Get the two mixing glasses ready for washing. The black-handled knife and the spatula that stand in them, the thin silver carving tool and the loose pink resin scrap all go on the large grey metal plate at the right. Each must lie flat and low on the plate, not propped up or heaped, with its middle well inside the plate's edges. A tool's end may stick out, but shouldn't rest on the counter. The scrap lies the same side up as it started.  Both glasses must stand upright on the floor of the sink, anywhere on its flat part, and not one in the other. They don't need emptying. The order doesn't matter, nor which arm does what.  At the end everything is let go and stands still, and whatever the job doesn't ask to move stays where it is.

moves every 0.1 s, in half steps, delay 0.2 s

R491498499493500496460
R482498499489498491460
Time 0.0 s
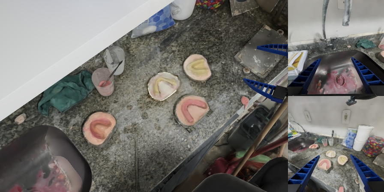C566 R571663342415527546548501588102e637682261 L399694262458525587590498544102e471719177

R460494497477494480460
R442490496466492471467e542352550
R421496500464490470479e527338569
R414512508461492472492
R398528519471490490500
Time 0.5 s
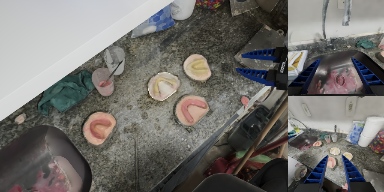C566 R562661341419547535545513588041e642665270 L399694262458525587590498544102e471719177

R389540532483490506500
R391558536490492517500
R393560539497492524500
R400566536500496528500
R402566537502498529500
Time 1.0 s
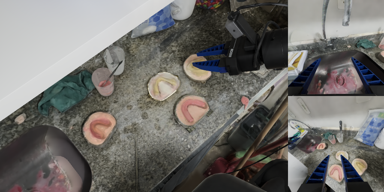C566 R535669349416550520538528588036e638647290 L399694262458525587590498544102e471719177

R402568528503504530500
R402568524502510532500
R410560499502518529500
R419548487501526526500
R440534465501528519500
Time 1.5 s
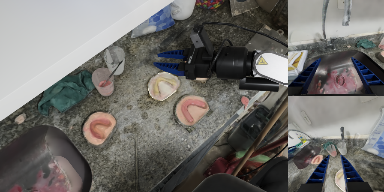C566 R510685358407524527534533588036e631655303 L399694262458525587590498544102e471719177

R458526457498530515500
R460524446497534512500
R455524446496540514500
R447514460495526513500
R447510483494514510500
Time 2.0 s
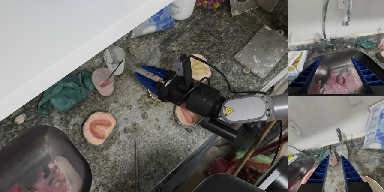C566 R498693353419509557556538574036e622664311 L399694262458525587590498544102e471719177

R461502512498508503500
R467504517
R482498515
R494500503
hold
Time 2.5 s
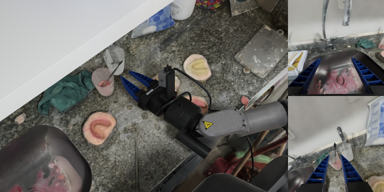C566 R488695352425507566561543566036e609683313 L399694262458525587590498544102e471719177

hold
R491502507
R484504511
R472502523
R461502531
R467500529
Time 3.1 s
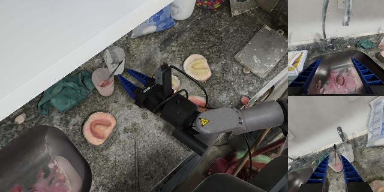C566 R486695354425507565561543566036e607684314 L399694262458525587590498544102e471719177

R476500521
R488502509500500500464
R495500501500500500464
R498500499500500500478
hold
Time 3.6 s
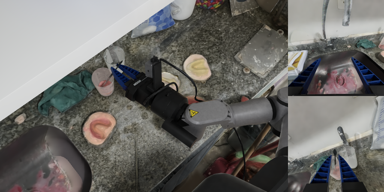C566 R480695359425507565561543566013e601685316 L399694262458525587590498544102e471719177

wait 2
R502488501
R503476499
R506438501
R508410502
R510392503
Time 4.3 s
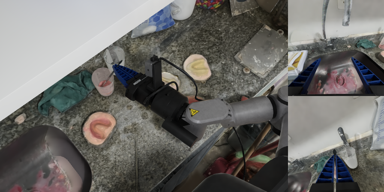C566 R480693359425508566562543566005e601683317 L399694262458525587590498544102e471719177

R508394502
R506420501
R504444500
R503476499
R500486500
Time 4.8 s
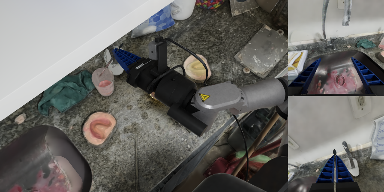C566 R482672360425507565562543566004e602671322 L399694262458525587590498544102e471719177

R500496500
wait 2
R508492502499500497496
R513488505500500493496
R536482514498504476496
R557482522494506462496
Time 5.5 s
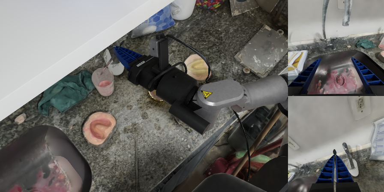C566 R483670360425509565562543566004e604665323 L399694262458525587590498544102e471719177

R574464532497508454496
R584466535495508449496
R591470542495510449496
R593480543493510449496
R597500541488508453496
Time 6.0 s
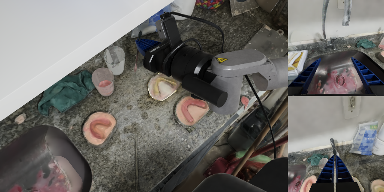C566 R501669365439544566578518560004e610641321 L399694262458525587590498544102e471719177

R598514539486506457496
R601534538483506458496
R599544537481506461496
R601556534481506466496
R600566531481504466496
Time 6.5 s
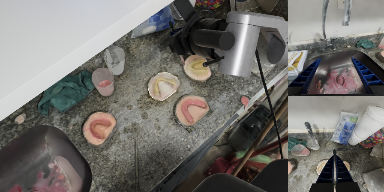C566 R527674375468573561582489556004e611634319 L399694262458525587590498544102e471719177

R606568529479504465496
R604566528476504465496
R605562527476504465496
R605558527476502465496
R607554528476502465496
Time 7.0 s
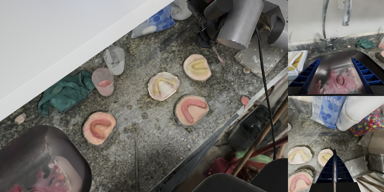C566 R553690382496589546576473559004e610637320 L399694262458525587590498544102e471719177

R608550526476502465496
R608542526475502464496
R608540526475502464496
R604542524475502467496e456516520
R605544522476502465496e448516521
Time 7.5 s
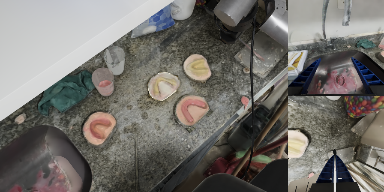C566 R582702389527593527564462567004e603644325 L399694262458525587590498544102e471719177

R587542521482502471496
R561548515484502479496
R533554508493502489496
R509560501
R501548498
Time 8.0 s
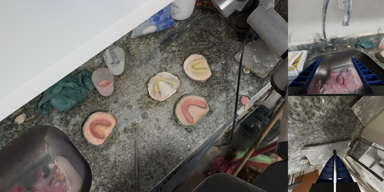C566 R604713394549586511554459573004e592650329 L399694262458525587590498544102e471719177

R501532498
R503516499
R501508498
hold
hold
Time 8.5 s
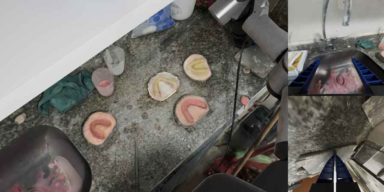C566 R605721394550586511555459573004e591654329 L399694262458525587590498544102e471719177

hold
R500502500500500500514
R500502500500498500512
R500502500500498500508
hold
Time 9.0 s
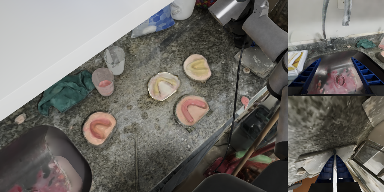C566 R604721394550586511554459573011e591654329 L399694262458525587590498544102e471719177

hold
hold
R496482500
R489468498
R479450492501502503500
R475442488501502505500
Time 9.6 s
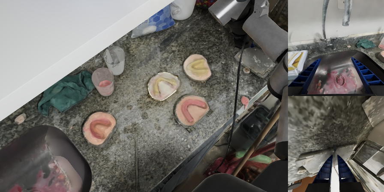C566 R604720394550586511554459573015e592653329 L399694262458525587590498544102e471719177

R478464459506508522534
R484488433508516537534
R493496405505520535521
R484498389501520533500
R478496380495518527500
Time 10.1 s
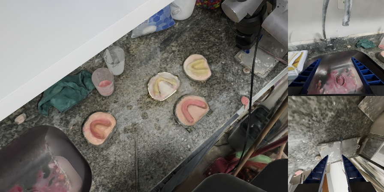C566 R598712383533594509569469565047e605643323 L399694262458525587590498544102e471719177

R479492378494518522500
R478490380496518523500
R487490376499520522500
R497506406500518516500
R500520433498512511500
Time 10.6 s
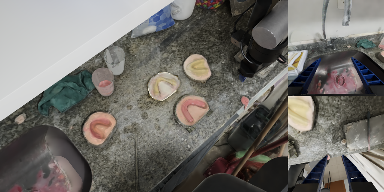C566 R588711353505600504586493551049e619619304 L399694262458525587590498544102e471719177

R498532464499504506500
R501538487
R500524496
R499510495
hold
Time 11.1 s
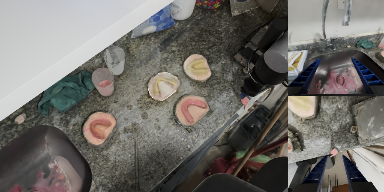C566 R588716342498600504589500545049e620610295 L399694262458525587590498544102e471719177

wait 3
R498512499
R498520499
R499530497
R499538497500498500500
R499536495
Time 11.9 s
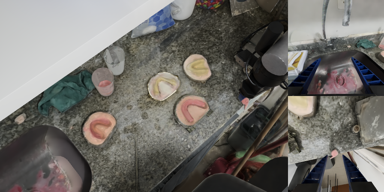C566 R588720342498600504589500545049e620612297 L399694262458525587590498544102e471719177

R499528495
R499516497497498501464
R501506498497498501464
R503502499498500499477
R504500500500500500486
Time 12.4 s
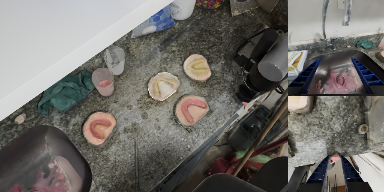C566 R587726341498600504589500546032e620614300 L399694262458525587590498544102e471719177

R503498499500500500486
R503500499500500500486
R500478500
R500458500
R500446504
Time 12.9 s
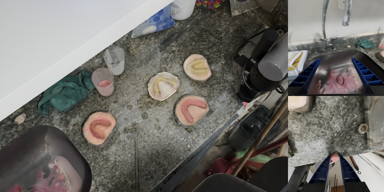C566 R588725341498600503589500546028e620614299 L399694262458525587590498544102e471719177

R501444505
R500466507
R500488507
hold
hold
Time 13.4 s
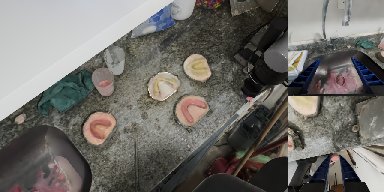C566 R588716341498600503589500547028e621610295 L399694262458525587590498544102e471719177

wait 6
R504494509
R507490516503498499490
R518490548509492496490
R533490575510486494490
R545490598513482494490
R551490611516482493490
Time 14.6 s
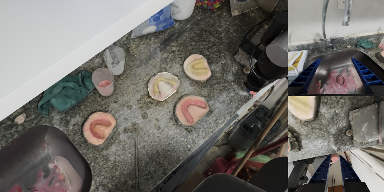C566 R591713348500600507586497550028e621612296 L399694262458525587590498544102e471719177

R552490614516484493490
R551490615515482495490
R550490617515482495490
R552490616515484495490
R550492613513484494490
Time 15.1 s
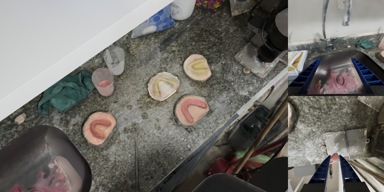C566 R605710376504598520575484564028e620621305 L399694262458525587590498544102e471719177

R548492612513486494490
R530512587510490499490
R519530562508494502490
R508548530
R501556510
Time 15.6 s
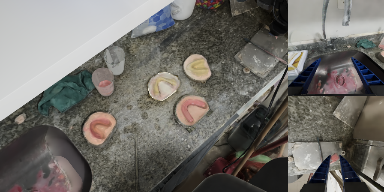C566 R617709401506595530565473571028e616635316 L399694262458525587590498544102e471719177

R499548497e503528502
R499534497e503524502
R495518497
R498508499
hold
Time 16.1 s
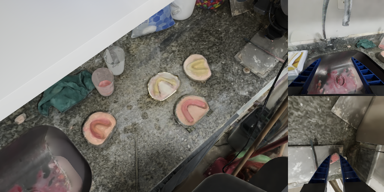C566 R618720404505595532564472572028e615642318 L399694262458525587590498544102e471719177

hold
hold
R499502502500500500514
R499502502500500500511
R497502501500500500507
hold
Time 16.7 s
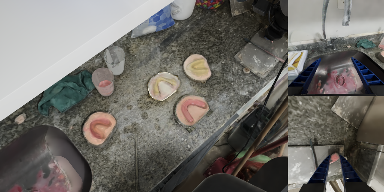C566 R618720404506595532564472572035e615643318 L399694262458525587590498544102e471719177

hold
hold
R500484496
R500470493
R500450488
R495442485
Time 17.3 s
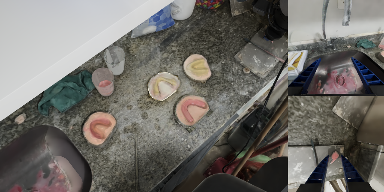C566 R618719404505595532564472572039e615642318 L399694262458525587590498544102e471719177

R470454468497506498488
R443470450492512498488
R415482432488512497493
R403482424486516496500
R394486419487514499500
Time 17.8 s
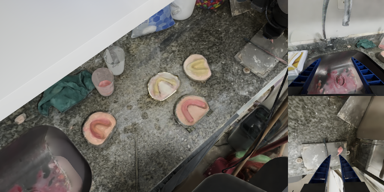C566 R612709397508596528568474569028e617634315 L399694262458525587590498544102e471719177

R390490419487514502500
R395492415487516502500
R395494415487516506500
R398494413488514509500
R400492409489514510500e490522513
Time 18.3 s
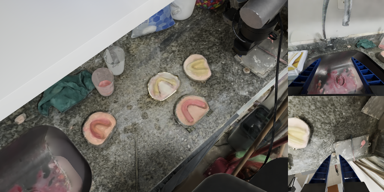C566 R584706373512598513581483556027e615634316 L399694262458525587590498544102e471719177

R403492408491516511500e491520511
R404496407489516515500
R407496406492516514500
R407496406494516515500
R404498407495514513500
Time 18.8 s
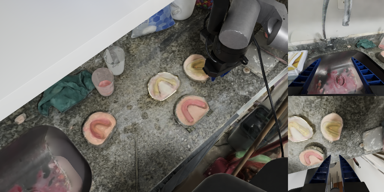C566 R561705352504600503590495544027e612638319 L399694262458525587590498544102e471719177

R406498408494516510500
R402500406495516509500
R402504406497514505500
R401508407501514503500
R400508409503514499500e385512530
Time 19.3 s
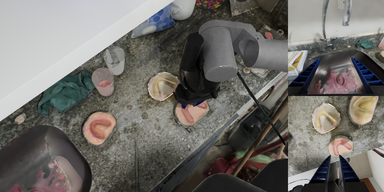C566 R534704326493600498597507523027e600644325 L399694262458525587590498544102e471719177

R400512409503512495500e363502520
R398514413506512494500
R402518417505514491500
R409520421505514491500
R436526444504508493500e406480475
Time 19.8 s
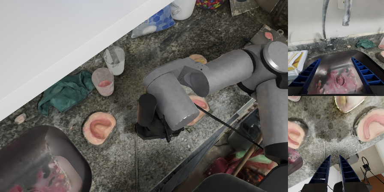C566 R508708303495600501600505506027e570649330 L399694262458525587590498544102e471719177

R460530465503504495500e446474482
R484534491502504497500
R497536498
R503524499
R504510498e500490500
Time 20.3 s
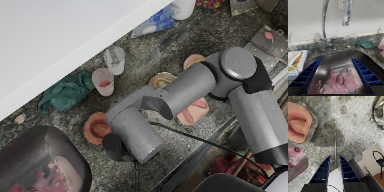C566 R496714293499600504600501500027e551647326 L399694262458525587590498544102e471719177

Re500486500
R502500504
hold
hold
R502512501
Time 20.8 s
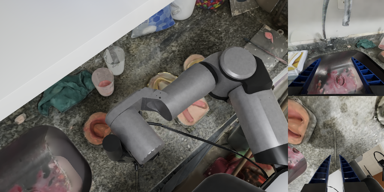C566 R496716293500600504600500500027e551647326 L399694262458525587590498544102e471719177

R501522498
R501532498
R502538497e498504499
R502534497e498500499
R502528501
R499514502500500500473
